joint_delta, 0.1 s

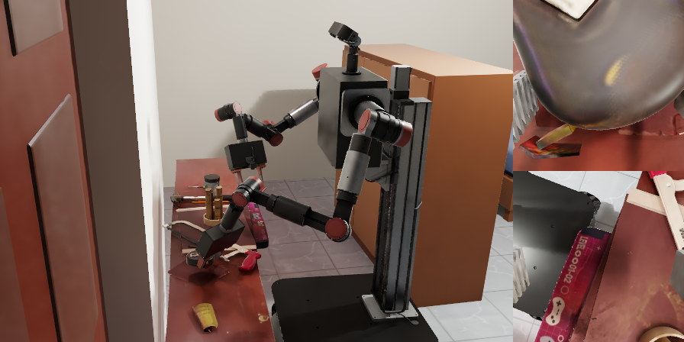R joints 151 -101 -115 -65 49 114 -64, 350 -1 184, -17 43 -89, 93 36 0, 70. L joints -110 -67 120 -96 -39 74 17, 518 313 58, 33 -37 -87, -74 -67 1, 66. Camera 514 1775 889, -9 -93 -34, -99 10 0

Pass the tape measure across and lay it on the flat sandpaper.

R500500500500500500500501 L501499501503501497501494
